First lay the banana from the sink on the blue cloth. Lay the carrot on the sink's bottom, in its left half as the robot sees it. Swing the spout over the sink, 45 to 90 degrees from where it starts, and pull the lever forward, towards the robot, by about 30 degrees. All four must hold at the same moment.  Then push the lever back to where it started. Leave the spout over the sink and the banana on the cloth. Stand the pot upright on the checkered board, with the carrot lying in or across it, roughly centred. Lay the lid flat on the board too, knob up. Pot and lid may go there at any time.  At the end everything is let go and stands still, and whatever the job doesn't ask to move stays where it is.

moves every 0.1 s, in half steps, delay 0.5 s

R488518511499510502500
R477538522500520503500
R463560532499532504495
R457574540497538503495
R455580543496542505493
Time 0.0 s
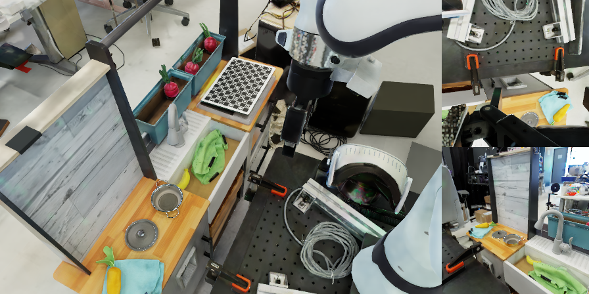C553 R540625344493595470458469414085e629525288

R452580546497544503500
R452580546497546503494
R451580545497544503500
R449580546497544503495
R451582548497544503500
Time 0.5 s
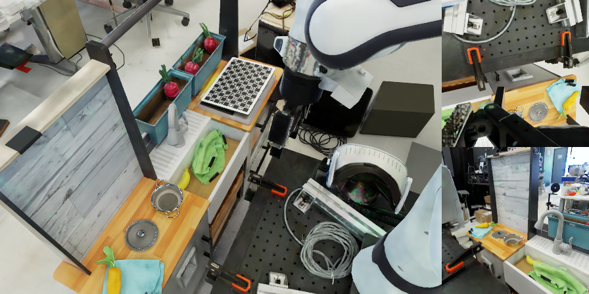C553 R534634349486595472446469422079e623522293

R451582548497544503495
R451582550499544502500
R450582555499542502494
R451580560500540500500
R451582566502538501494
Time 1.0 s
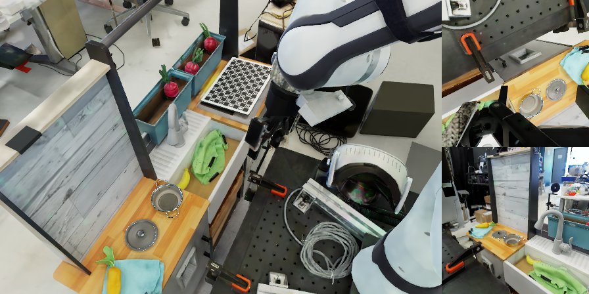C553 R526648356475594476429465439071e608518303

R450584568503538500500
R450586570503538500494
R450588570503538500500
R449588569503538500495
R446588567503538500500
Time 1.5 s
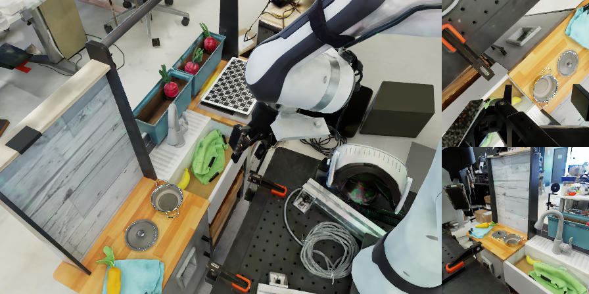C553 R517662362465592481416461463064e588518313

R445590564503538500495
R445590564504538501500
R447590565504540501495
R447590568504540501500
R449588566503540503495
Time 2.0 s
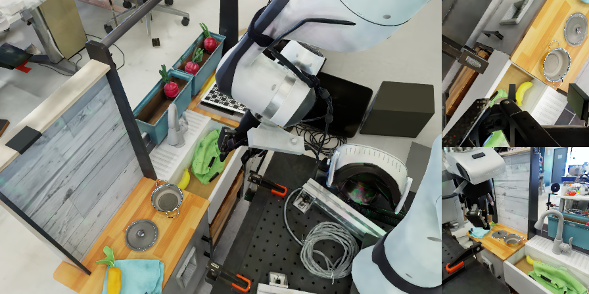C553 R509675371460591490410459487055e564524318

R449588566503540503500
R450590565503544503494
R448590564503546503500
R448592558503540503500
R447592555502534501500
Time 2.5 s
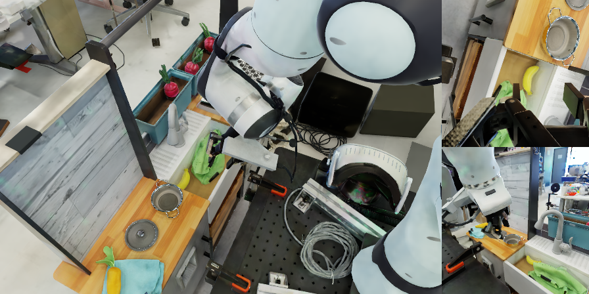C553 R500690379457590501410457510048e545536323

R448594551502524501489
R451592548501516498489
R463570539501510498492
R465564533501508498500
R467556528502508501500
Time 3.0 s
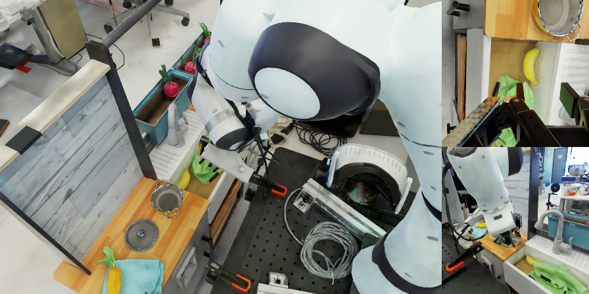C553 R492705387456589512417455531041e532551326

R469550526502506501500
R472542521502506501500
R475538521502506501500
R476532519502506501500
R479526516500506500500
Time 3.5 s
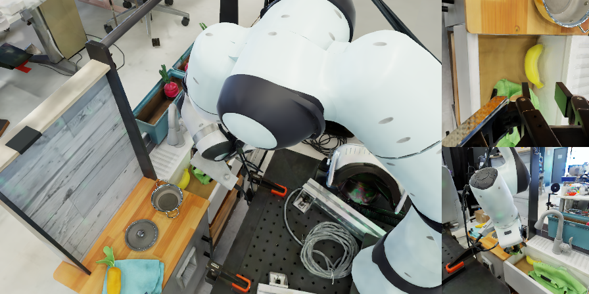C553 R486718391457589513418455535030e525564328

R482524516500506500500
R482520516500506500500
R485520516500506500500
R485520516500506500500
R487516513
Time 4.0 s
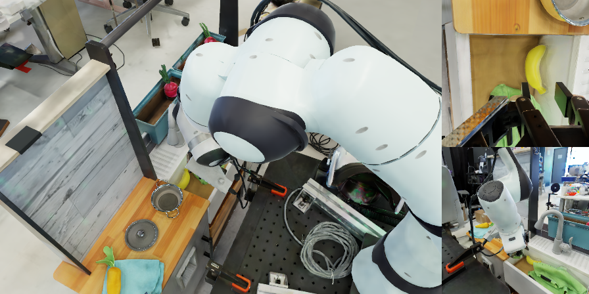C553 R483724393457589514418455534030e522571329

R490510512
R491506511
R494502511
R494500511
R494500511
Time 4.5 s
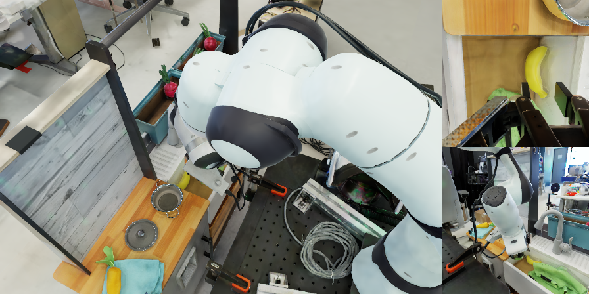C553 R481728393457589514418455535030e521574330

R494500508
R495500506
hold
hold
hold
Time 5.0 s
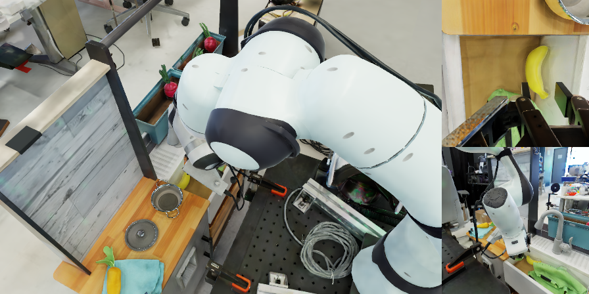C553 R480728394457589514418455536030e521576330

hold
hold
hold
hold
R490518502
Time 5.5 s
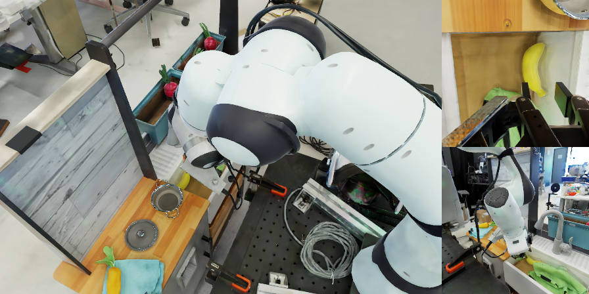C553 R480728395457589515419455537030e521577331

R479534506
R468554510
R463570514
R471558513
R477558512
R481554513
R483548515
R487538513
R488532511
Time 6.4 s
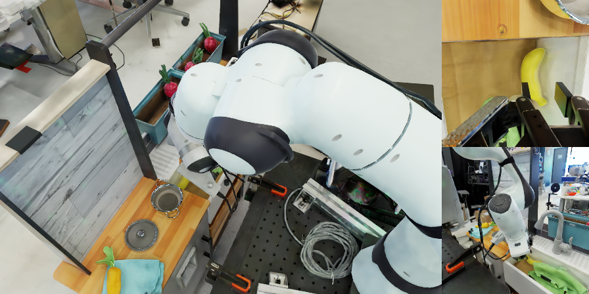C553 R475735396457589515419455537030e519583332

R490528510
R491526508
R492524506
R495522506
R495522506
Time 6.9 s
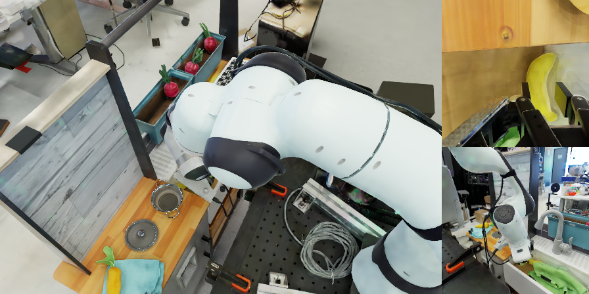C553 R473744397457589515419455537030e518592332

R496522505
R496516505
R497512503
R499510502
R500508500
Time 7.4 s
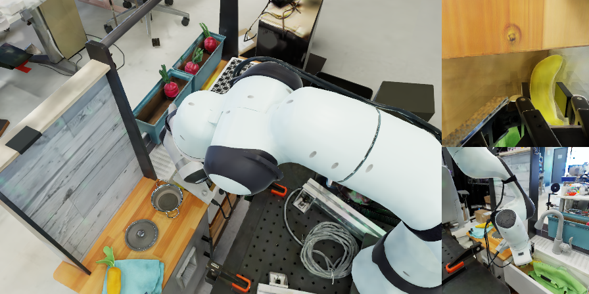C553 R472748397457589515419455538030e518597333

R501508498
R501508498
R501506498
R501506498
R503506497
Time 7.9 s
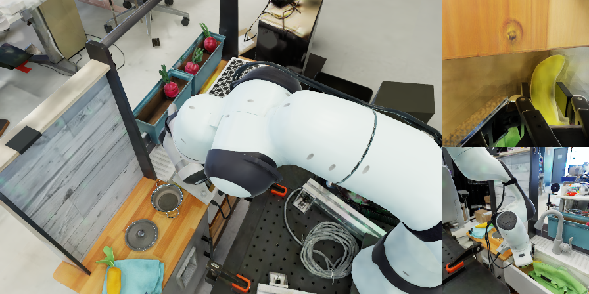C553 R471749398457589516419454537030e518599333

R503504497
R503504497
R503504497
R503504497
R503504497
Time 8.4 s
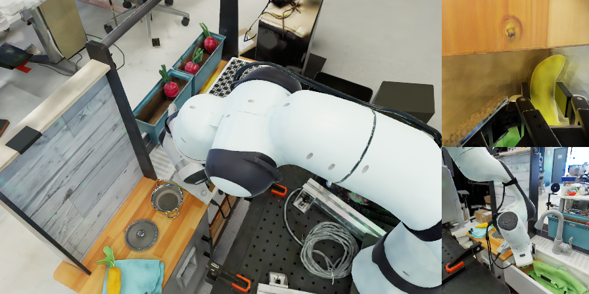C553 R471749398457589515419455537030e519599333

R503504497
R503504497500500500470
R503504497500500500470
R505504497500500500473
R505504497500500500476
R505504497500500500476
R505504497500500500476
R505504497
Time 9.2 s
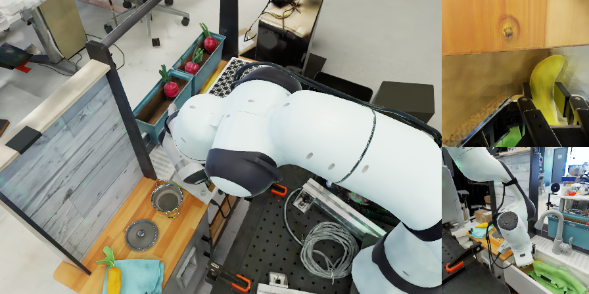C553 R470749398457589515419455537025e519599333

R505504497
R505504497
R505504497
R509486495
R512468494
R516450493
R520432491
R523414488
R519398487
R520384482
R526376475
R532374467
R537374463
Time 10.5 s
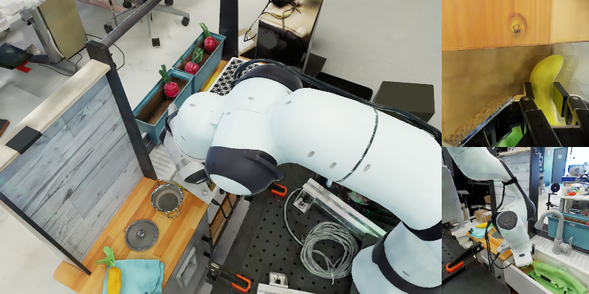C553 R473747398458590515419456538024e519595333

R536378465
R537384468
R527406476
R517426483501498506490
R510444488502498507490
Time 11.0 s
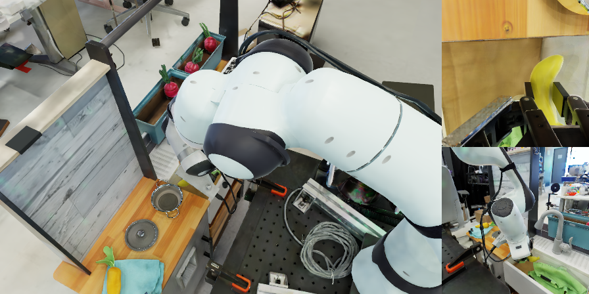C553 R477735395459590515418456538024e520583332

R506456492502498507490
R502460494502498507490
R500460497502500507490
R498462499502500507490
R498470499
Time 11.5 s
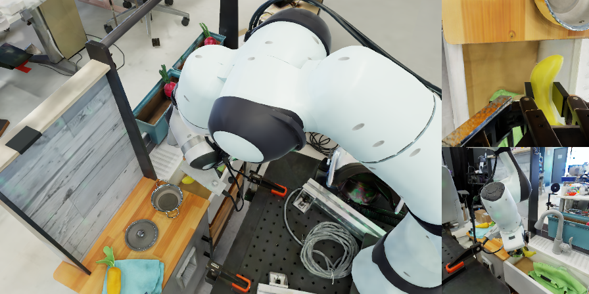C553 R481725392460590514418457538024e522572330

R500482497
R501496498
R503504500
R502508501
R500508503
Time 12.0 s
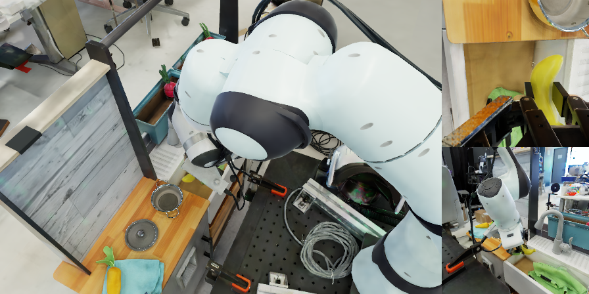C553 R481721391457589515419455537024e523568329

R499508504
R499508504
R499506504
R499506504
R497506503
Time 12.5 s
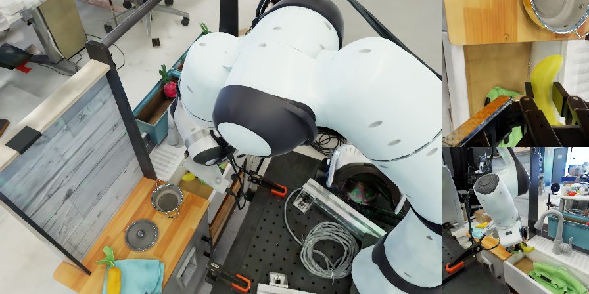C553 R482719391456589515419454537024e523566328

R496506505
R496506505
R496504505
R496502505
R497500503
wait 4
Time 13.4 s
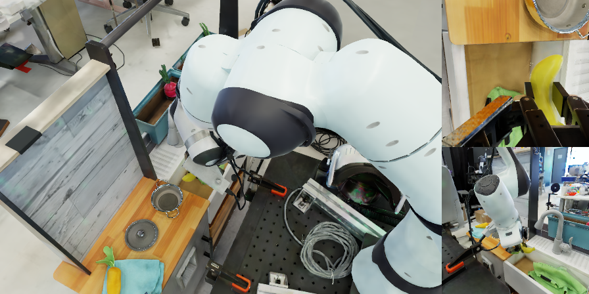C553 R482720391457589515419454536024e523567328

R499482492496502486490
R497462485490502474490
R491452472487502466490
R481446469489504473490
R481442466490504474490
R493452464491504477490
R500458440491504477490
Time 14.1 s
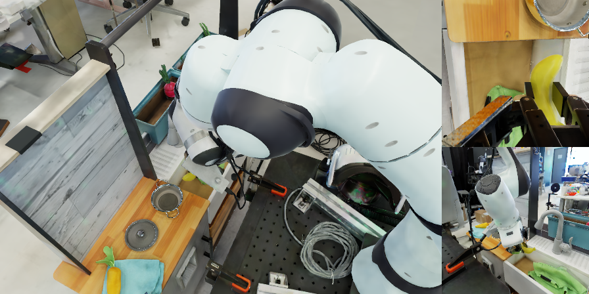C553 R483720391462591513416460537024e523566328

R499460419491504480490
R494468397493502484490
R490474389493502487490
R491480387493500489490
R495484393493500489490
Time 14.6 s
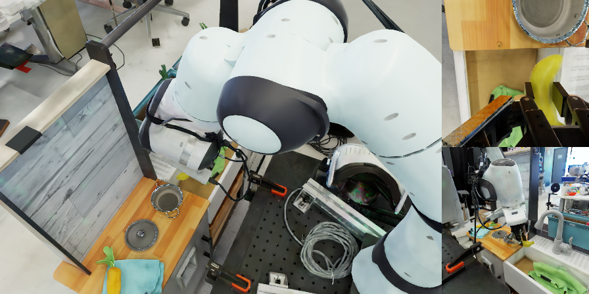C553 R477713388478597509411476540024e524562324

R495484398492500491490
R494484400492502491490
R492484398492502491490
R492484398493500489490
R492484398495500491490
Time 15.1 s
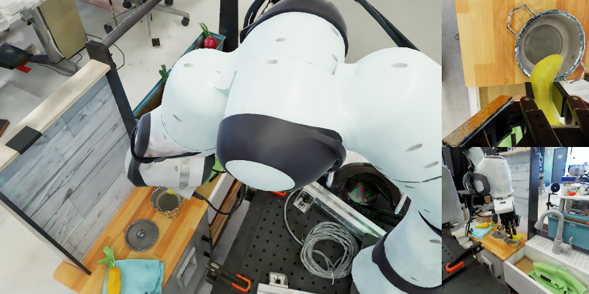C553 R471711371485599507410483541024e522560312

R492484398495500491490
R494484400495500491490
R494486400493502489490
R494486402493502489490
R493486404493502489490
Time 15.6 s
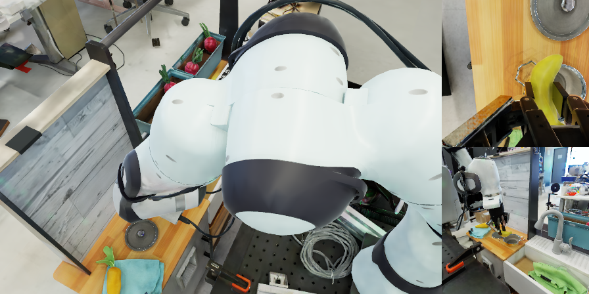C553 R466711354488599506410487541024e522559300

R492488406496500489490
R489488406496500489490
R486490406496502489490
R483492406495502491490
R481496410496502489490
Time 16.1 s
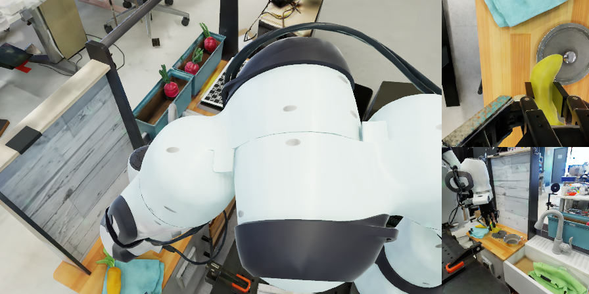C553 R461710337491600504410491542024e523559289

R481500415496500489490
R488502441498500490490
R491516454499500492490
R496528463499502492490
R497534466500502490490
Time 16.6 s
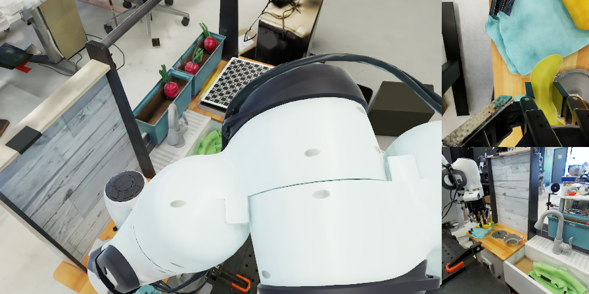C553 R457709319495600501409495542023e525559280

R499528476501500493490
R500530482501500493490
R503530487
R505530491
R505530491
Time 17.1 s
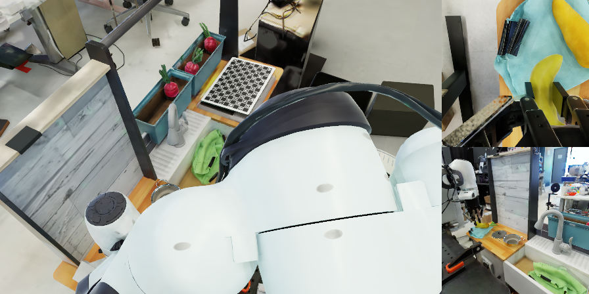C553 R453711309497600500409498542023e525561275

R503528490
R503520490
R500520490
R500520490
R499520492
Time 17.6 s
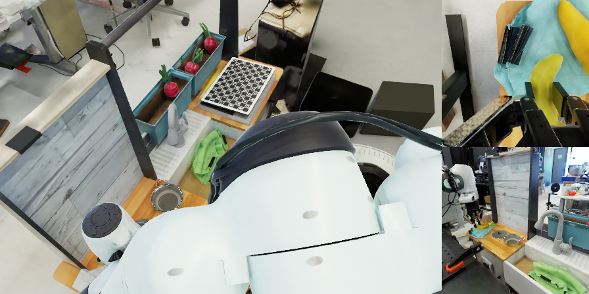C553 R453716308499600502409499542023e523565274

R499516492
R499512492
R499508492
R499504492
R501502493
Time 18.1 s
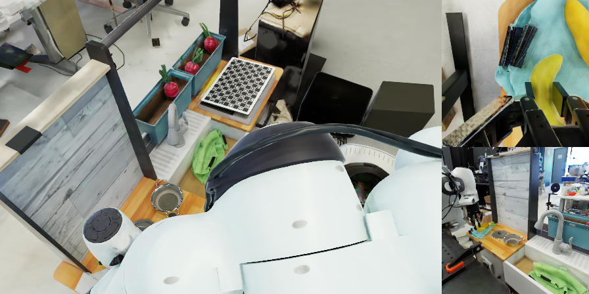C553 R454719308500600502409499541023e522567274

R500500497
hold
hold
hold
hold
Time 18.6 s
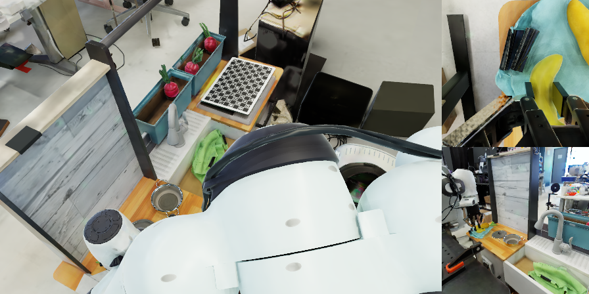C553 R454720307500600500409500542023e522568274

R501498498500500500519
R501498498500500500519
R503498500500500500519
R503498500500500500511
hold
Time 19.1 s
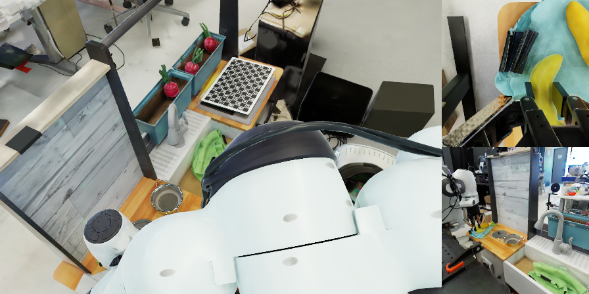C553 R453720307500600500409500542023e521569275

hold
hold
hold
hold
hold
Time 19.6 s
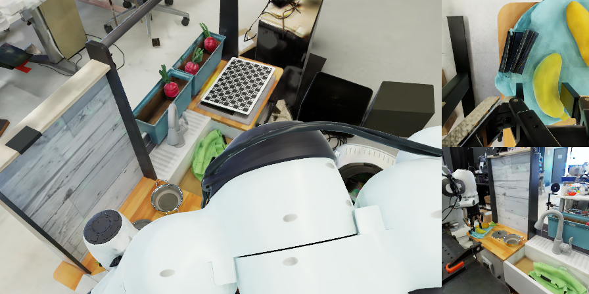C553 R453720307500600500409500542042e522568275

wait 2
R503472500
R503448500
R500434513503494500500
R500428528504488498500
R502444542510474498500
R505464548513462497500
R503482557515454494500
R499494564517450495500
R493500572518448497506
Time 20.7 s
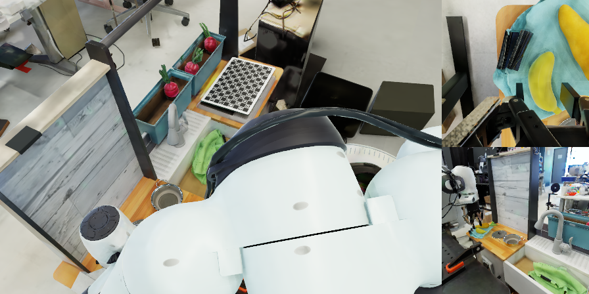C553 R451714308499600501409498541042e523565276

R488504578520446498506
R487508582520446498500
R486510584523446498500
R484512583523444498500
R484514580523444498500
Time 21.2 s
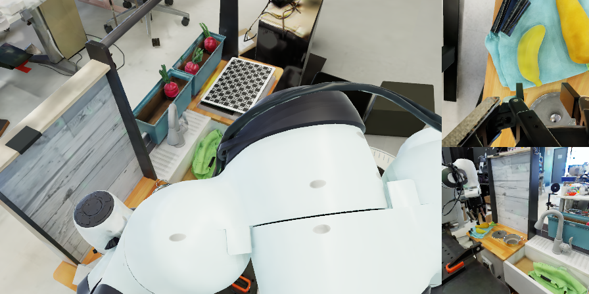C553 R451708317499600509401497517044e524561278

R484526570518450497500
R485536563517456495500
R487558544513470497500
R484568529507480498500
R482568516506488499500
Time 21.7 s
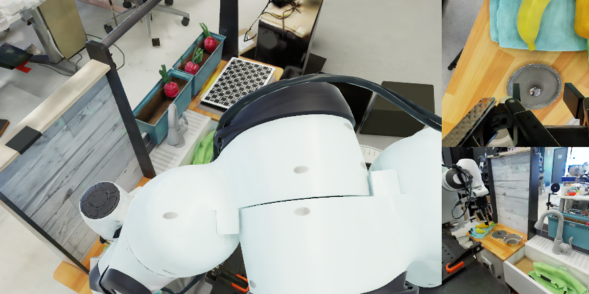C553 R449708331494598519401497484049e522563282

R480564515504492498500
R479556516503494500500
R478550518503494500500
R478544518503494500500
R480538518503494500500
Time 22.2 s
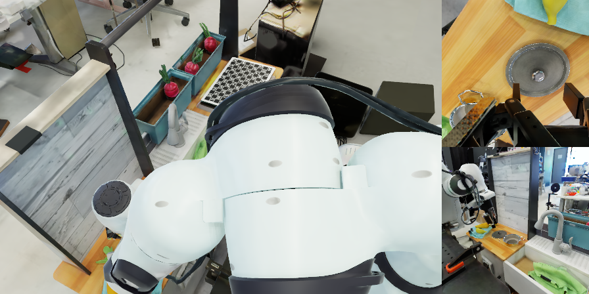C553 R449715337492597523405499469049e519567285

R482536516503494500500
R483536515503494500500
R484536513503494500500
R486536514503494500500
R486530514
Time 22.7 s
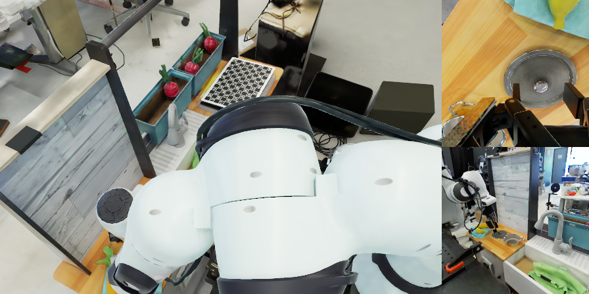C553 R448721339492597524405500468049e517573286

R487526513
R486520511
R487518510
R488518508
R490518510
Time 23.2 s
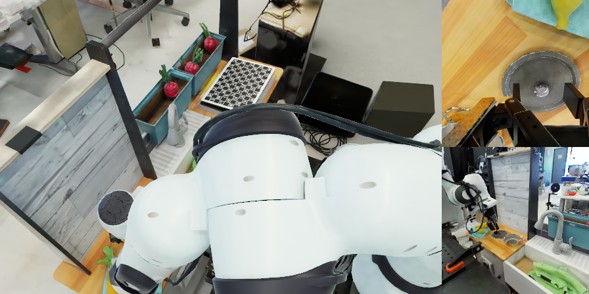C553 R448724339492597524405500468049e516576287

R491516508
R494512508
R496506505
hold
hold
